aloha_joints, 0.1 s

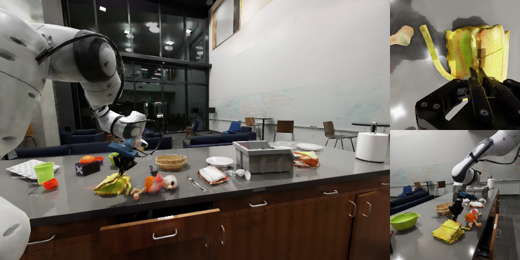R joints 13 24 16 -109 20 132 -8, 362 -521 91, 32 15 -94, 87 36 35, 9. Camera -337 -14 416, 44 -89 -12, -90 -44 -1
[0.235, 0.424, 0.288, -1.907, 0.349, 2.298, -0.136, 0.10]

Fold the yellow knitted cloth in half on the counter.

[0.217, 0.433, 0.298, -1.914, 0.383, 2.321, -0.170, 0.00]
